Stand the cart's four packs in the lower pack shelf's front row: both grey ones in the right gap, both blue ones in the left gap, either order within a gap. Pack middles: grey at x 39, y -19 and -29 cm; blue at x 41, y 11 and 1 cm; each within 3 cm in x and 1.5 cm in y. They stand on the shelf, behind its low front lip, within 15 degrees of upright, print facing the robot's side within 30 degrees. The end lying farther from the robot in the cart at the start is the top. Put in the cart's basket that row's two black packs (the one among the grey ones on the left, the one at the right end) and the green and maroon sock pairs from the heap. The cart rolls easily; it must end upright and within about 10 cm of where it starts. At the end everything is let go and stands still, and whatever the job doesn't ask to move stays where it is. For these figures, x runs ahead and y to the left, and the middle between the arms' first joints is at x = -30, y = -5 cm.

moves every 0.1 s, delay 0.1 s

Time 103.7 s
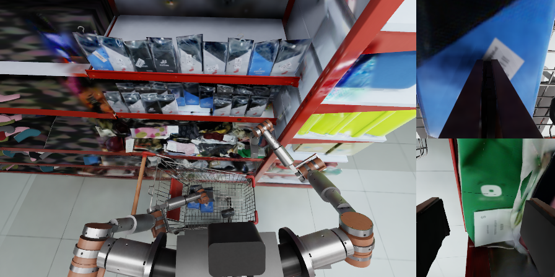C561 R570790383514599509505491599051e614733324 L494869312517598490598484507000e426759281

L502500485498499501500
L501500491
L501501491498500501500
L501500488
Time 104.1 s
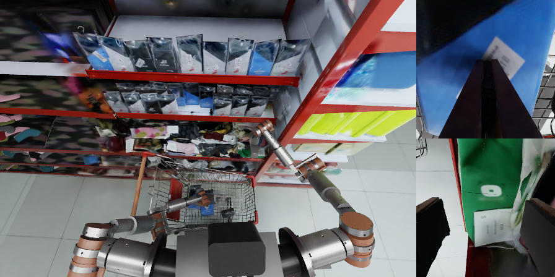C561 R570790383514599509505491599051e614733324 L495869308516598488599485508000e427759279

L501500491499500501500
L500501490498500501500
L501500488498499502500
L500500490
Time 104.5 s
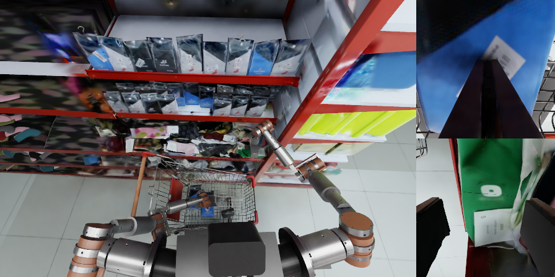C561 R570790383514599509505491599051e614733324 L495869304514598486599487509000e427760278

L501500489499500501500
L501500486498500501500
L500500489
L500500490
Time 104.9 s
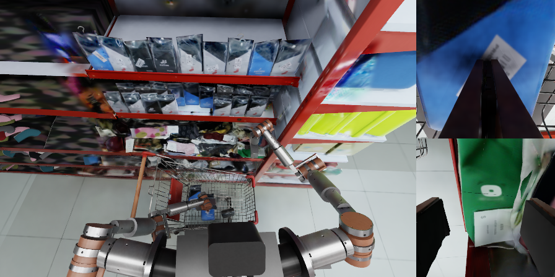C561 R570790383514599509505491599051e614733324 L496869299513598484599489509000e428760275

L500501488
L500501488
L500500489
L499500490
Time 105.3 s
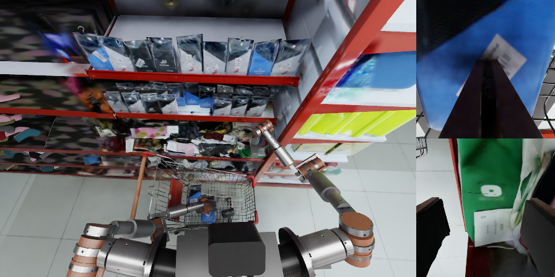C561 R570790383514599509505491599051e614733324 L496869294513598484599488509000e427762272

L500500491
L500500492
L499500494
L499495499
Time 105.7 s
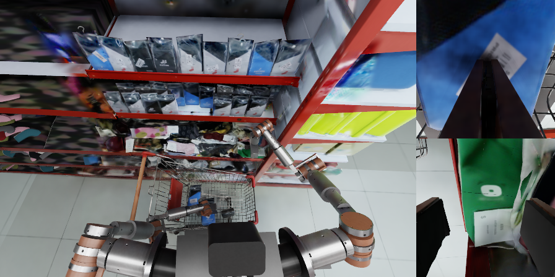C561 R570790383514599509505491599051e614733324 L496869291513598484599488509000e425763270

L498489502
L499492502
L499492502
L499489503
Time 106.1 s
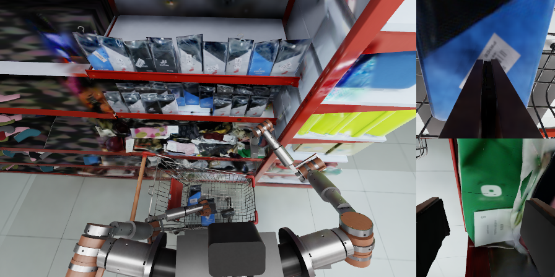C561 R570790383514599509505491599051e614733324 L495866292513598483599489509000e424763270

L499492502
L500498500
hold
hold
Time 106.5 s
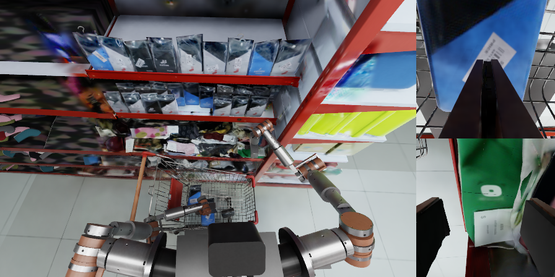C561 R570790383514599509505491599051e614733324 L495864292513598483599489509000e423763271

hold
L499503509502497501500e501499503
L497509532506489502500e503496510
L494514558512482502500e505493518
L492514573515479501500e506491522
L491511574515479499500e507490523
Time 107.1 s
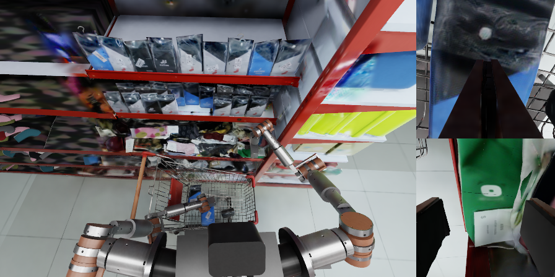C561 R570790383514599509505491599051e614733324 L492869313512599501594488531000e424761276

L492506562512483498500e506490520
L494502539507490499500e505493513
L497500516503496500500e503497506
L500500503
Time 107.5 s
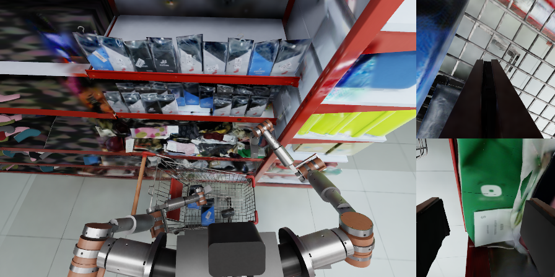C561 R570790383514599509505491599051e614733324 L490870330512598515588482545000e425759282

hold
hold
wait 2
L500504499500501498500
L501507498500501496500
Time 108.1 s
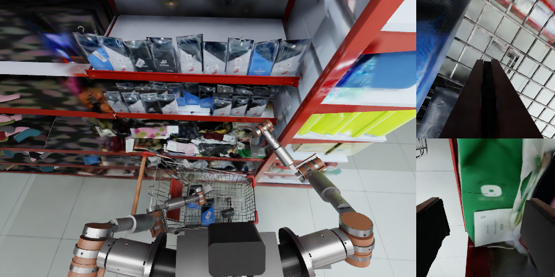C561 R570790383514599509505491599051e614733324 L490871331514598516587480545000e425759282

L500509498500500495500
L501509498500501495500
L501511498500501494500
L502513499501501493500
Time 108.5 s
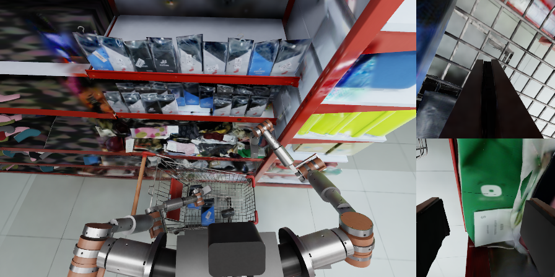C561 R570790383514599509505491599051e614733324 L491875330522596516586473544000e423759281

L500509499501501496500
L500507499500501495500
L501510499500501492500
L499507499500500496500
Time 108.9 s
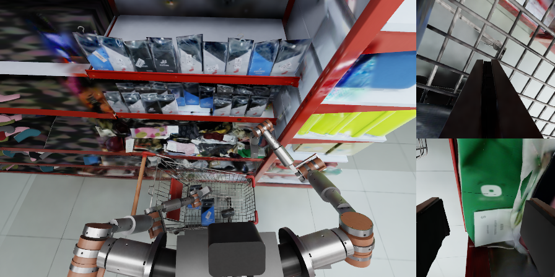C561 R570790383514599509505491599051e614733324 L492878330530594517584465542000e423760281

L499505498
L501506497
L501505495
L501502494
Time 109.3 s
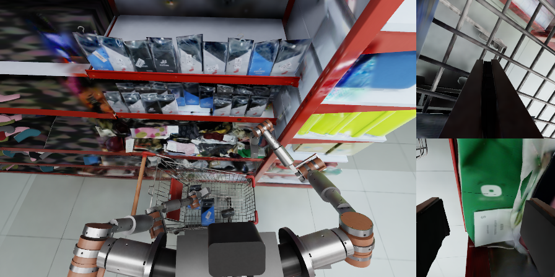C561 R570790383514599509505491599051e614733324 L491881328532593517583464542000e423760280

L501500494
L500500493
L500500494
L501500494
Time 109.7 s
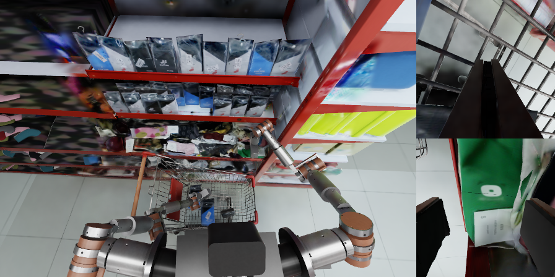C561 R570790383514599509505491599051e614733324 L492881326532593517583464542000e423761278

L501500494
L500500495
L500500496
L500500496
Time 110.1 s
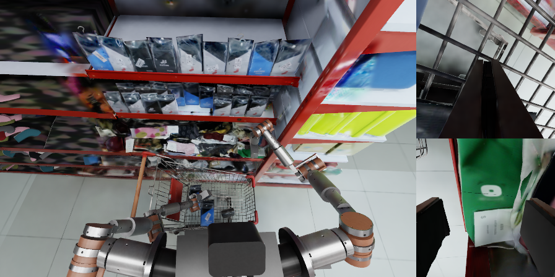C561 R570790383514599509505491599051e614733324 L492881324532593517583464542000e422762277

L500500496
L500500496
L501500497
L501500497
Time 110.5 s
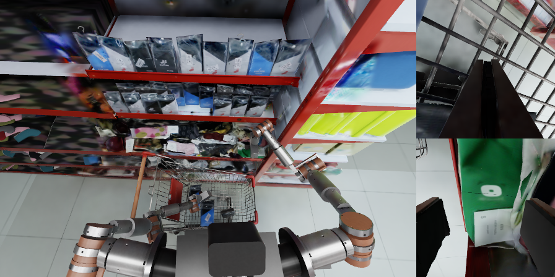C561 R570790383514599509505491599051e614733324 L492881323532593517583464542000e421762275

L500500497
L500500498
L500501497
L500501497
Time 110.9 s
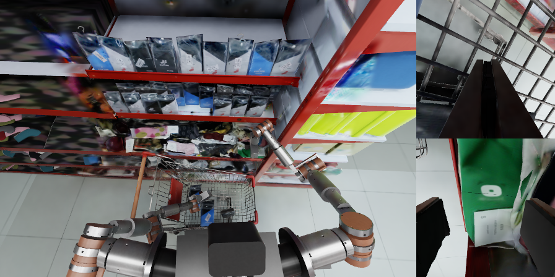C561 R570790383514599509505491599051e614733324 L493880323532593518583463542000e420762275

L500501497
L500500496
L500500496
L500501496
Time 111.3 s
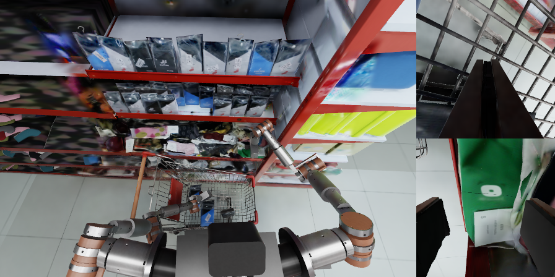C561 R570790383514599509505491599051e614733324 L493880323532593518583463541000e420763274

L500501496
L500501495
L500501496
L500501496
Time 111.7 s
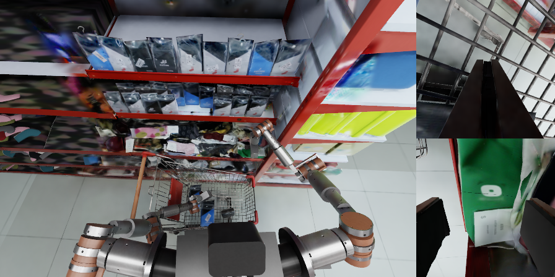C561 R570790383514599509505491599051e614733324 L493880323533593519583463541000e420763274

L499501497
L499501497
L500501497
L500501497
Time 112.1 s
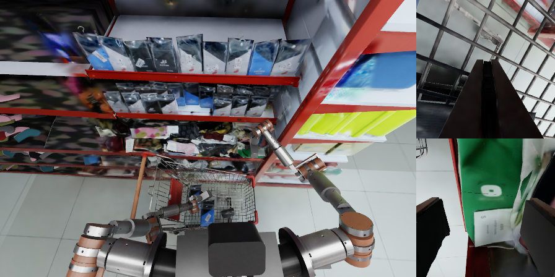C561 R570790383514599509505491599051e614733324 L493880323533593519583463541000e420763274

L499502497
L499502497
L500501497
L500501497
L499501497
L500501497
L500501497
L500501497
L499496498498500500500
L498491498496500500500
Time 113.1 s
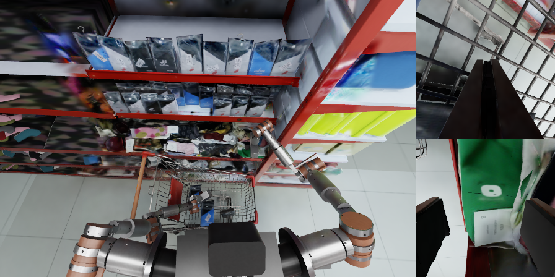C561 R570790383514599509505491599051e614733324 L493879323533593518583463542000e419763274

L498489497493500499500
L498489496491500499500
L499488498490500499514
L500487498490500499507
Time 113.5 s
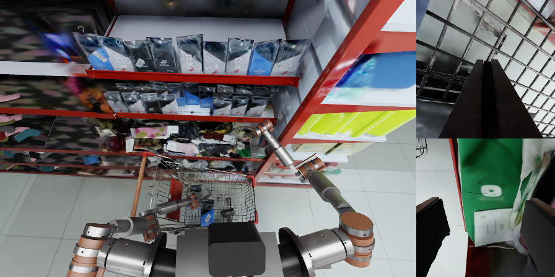C561 R570790383514599509505491599051e614733324 L493874322534594507582466546006e416762279

L501486499491500500506
L502487498490500500506e505495509
L502492499494500500500e505497504
L503492499495499500511
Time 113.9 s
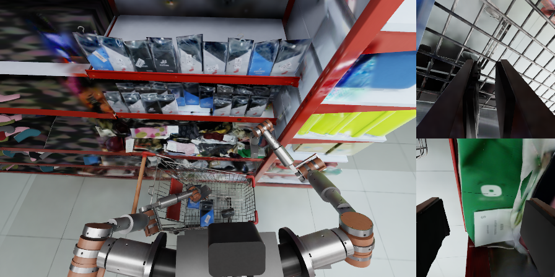C561 R570790383514599509505491599051e614733324 L492870322534594496583472549011e416760283

L504489497492500500511
L504492499494500500500
L505491500495499500512
L505488498493499500512
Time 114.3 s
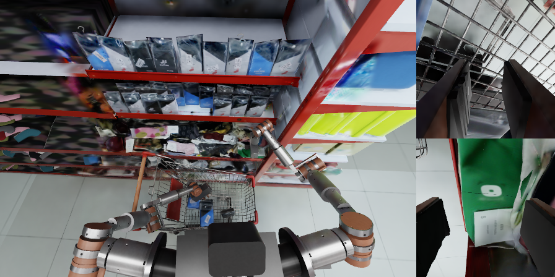C561 R570790383514599509505491599051e614733324 L493866323534593488583476550029e418758287

L504492499495499499500
L504492498494499500512
L505489497491499500512
L507486498492499500515
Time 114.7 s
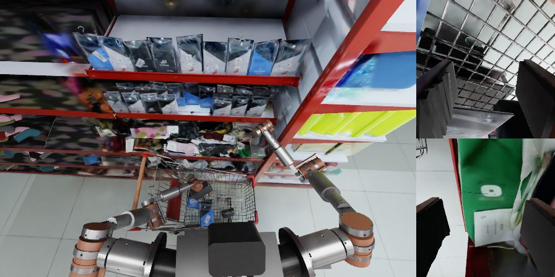C561 R570790383514599509505491599051e614733324 L494862323534592480584480551044e420755291

L507487496493499501512e507489515
L507488494494499500515e504491513
L505489492495500500512
L503490494497502500508
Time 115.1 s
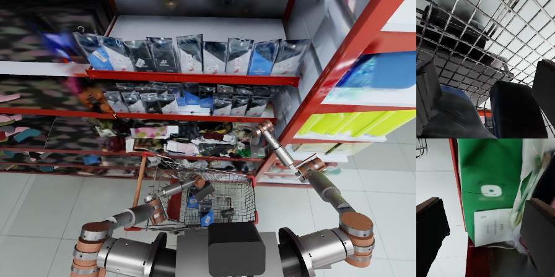C561 R570790383514599509505491599051e614733324 L497857318534589470583486554067e423752295

L504491492497503500500
L502495496
hold
hold
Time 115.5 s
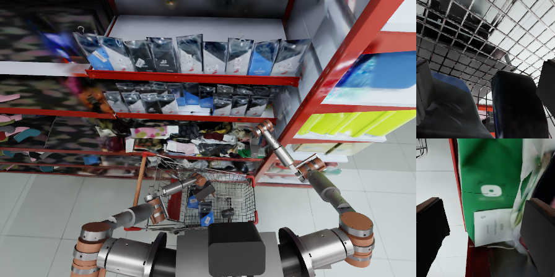C561 R570790383514599509505491599051e614733324 L498855316534588467584488553071e423751296

hold
L501496495500504498500
L502493491500508497500
L503492490501512496500
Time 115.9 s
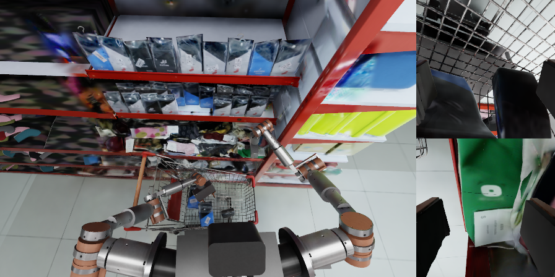C561 R570790383514599509505491599051e614733324 L498853315533588465587486548071e422752296

L504492489502514494500
L503495494502508496500
L501496494502509496500
L502494490503515494500
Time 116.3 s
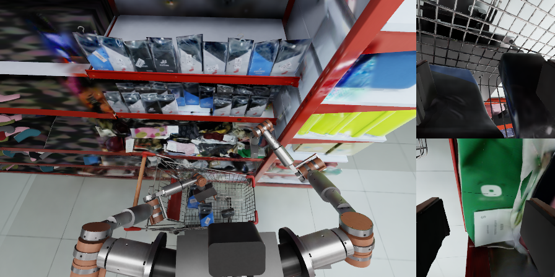C561 R570790383514599509505491599051e614733324 L500851312534586463592479534071e421752296

L503494490504517493500
L503495491504516493500
L502495491503515493500
L501495491503516493500
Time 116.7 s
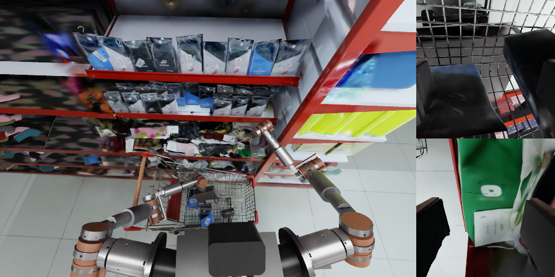C561 R570790383514599509505491599051e614733324 L501848307533585459594467507071e420752295

L500496491504516493500e499504494
L500496492504515492500e499505493
L500496491503515492500
L500496491503515492500
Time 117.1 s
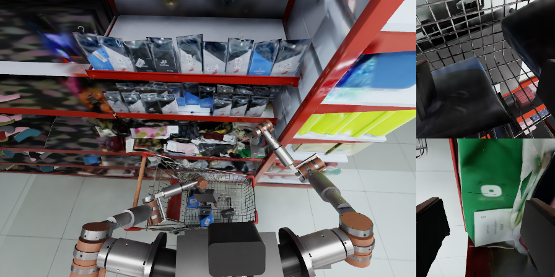C561 R570790383514599509505491599051e614733324 L501846303532584456588457482071e420753294

L499497492503515492500
L498497492504516492500
L498497492504516492500
L497497492503515492500e498505493
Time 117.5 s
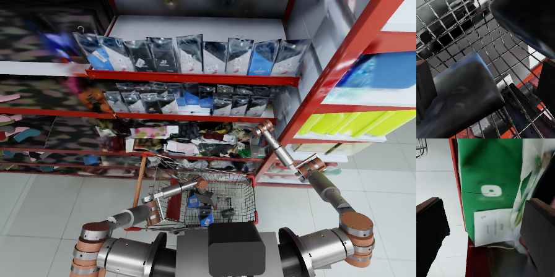C561 R570790383514599509505491599051e614733324 L501845301532583454577449462071e419754294

L497497493504515491500e497506491
L498497492504515491500
L496498493503515492500
L496498494503514492500
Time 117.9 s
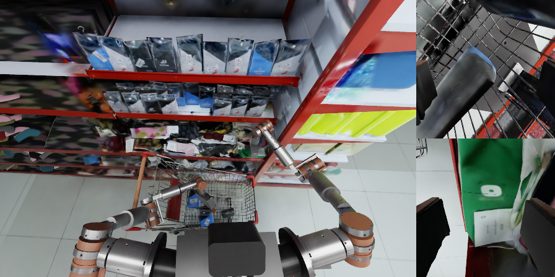C561 R570790383514599509505491599051e614733324 L499844297531581451556443441071e417755292

L495499496504514491500
L494500497504515491500
L496501498502508495500e501504493
L497502499502507496485e502504492
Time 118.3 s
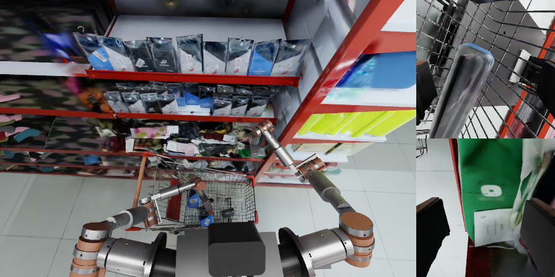C561 R570790383514599509505491599051e614733324 L497844295531581450539441429071e415755292

L497502499502510493485
L497501500502510494494
L497502501502508496485
L498502502502507496485
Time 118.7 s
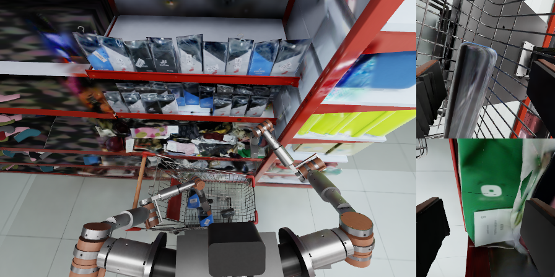C561 R570790383514599509505491599051e614733324 L496844295531580448524441423053e416756291

L498502502502506496494
L498502502502505496500
L498502502501504497486
L499502502500502499487
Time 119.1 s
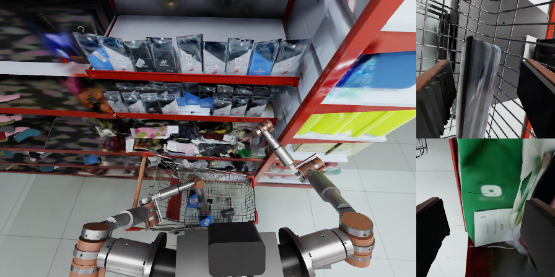C561 R570790383514599509505491599051e614733324 L495845296530579447513442420034e416755292

L499501502500501499495
L500501502501502499500
L500501502
L500501501500502499500
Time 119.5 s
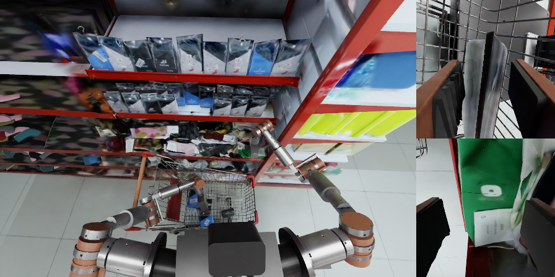C561 R570790383514599509505491599051e614733324 L495846296530579447511442419030e417755293

L500501501500501499487
L500501502500500500488e502501497
L500502502500500500495
L501501502
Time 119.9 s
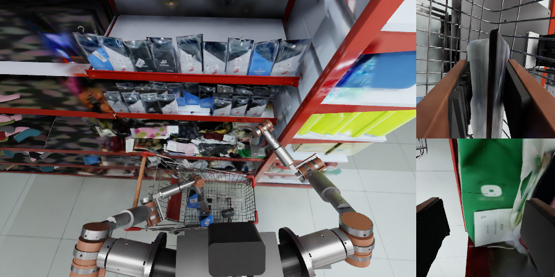C561 R570790383514599509505491599051e614733324 L495846297530579447509443419020e418754293

L500501502
L500501502
L500501501500500500481
L500500500500500500481
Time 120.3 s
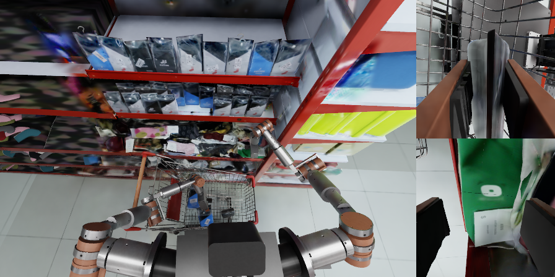C561 R570790383514599509505491599051e614733324 L495847298530579447509442419015e418754293

L500500500500500500486
L500500500500500500486
L500500500500500500486
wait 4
L502495504501501500490e501499502
L507480516503504499490e504494508
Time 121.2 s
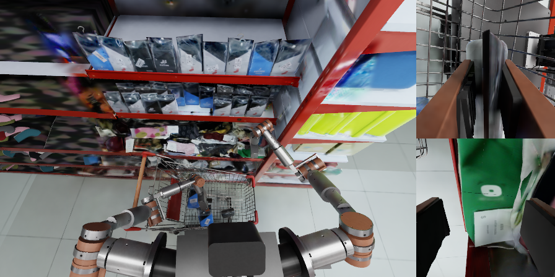C561 R570790383514599509505491599051e614733324 L494846298529580447508443418015e419753295

L512460530505507498490e508487516
L517441544508510497490e512481523
L517425553511513498490e515474528
L515411557514514499490e517468531
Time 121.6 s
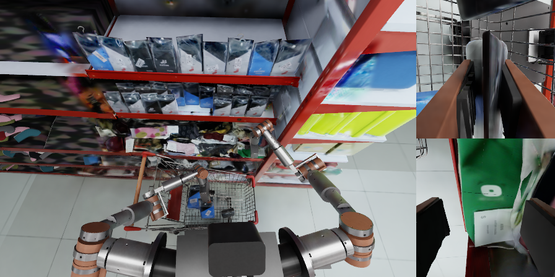C561 R570790383514599509505491599051e614733324 L499823315523584452495452413015e423746303

L511400558517514499490e517464532
L505394556519514501490e518460531
L499392551520513502490e519457529
L494394543520510503490e518457525
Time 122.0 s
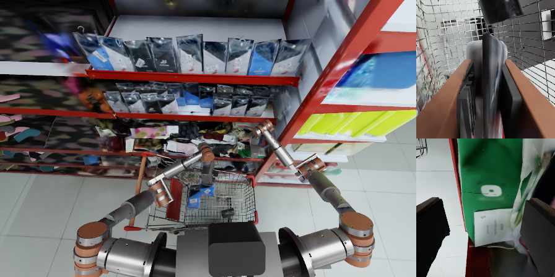C561 R570790383514599509505491599051e614733324 L499780338512595472476475406014e429731315

L489400535519508503490e516459521
L488411526518506503490e513462517
L487426518515504503490e511468513
L489444512511503502490e508476509
